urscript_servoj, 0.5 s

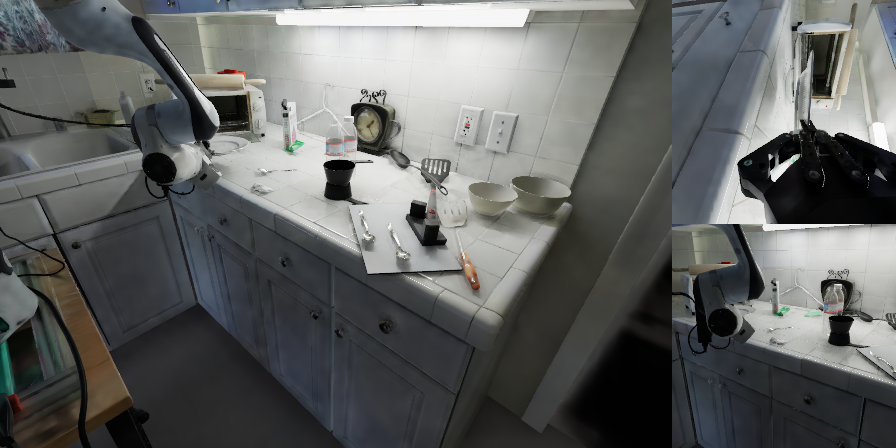R joints -16 17 22 -141 131 124 -76, 571 207 85, 66 72 -22, 15 16 98, 5. Camera 133 -776 419, 62 60 -51, 70 -71 1
servoj([-0.2824, 0.3027, 0.3850, -2.4537, 2.2830, 2.1719, -1.3285])
rq_move(240)

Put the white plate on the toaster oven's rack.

servoj([-0.2685, 0.3187, 0.3936, -2.4215, 2.2958, 2.1948, -1.3263])
rq_move(255)
